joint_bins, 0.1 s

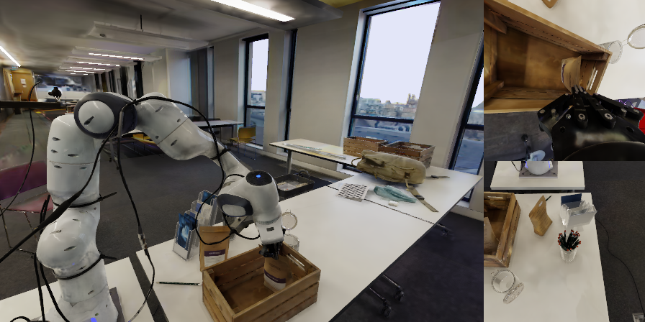R joints -13 9 -12 -131 34 153 25, 544 -229 189, 34 8 -94, 91 20 35, 3. Camera 35 -720 720, 57 78 -27, 81 -58 2

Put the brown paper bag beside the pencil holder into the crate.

128 128 128 128 128 128 128 124
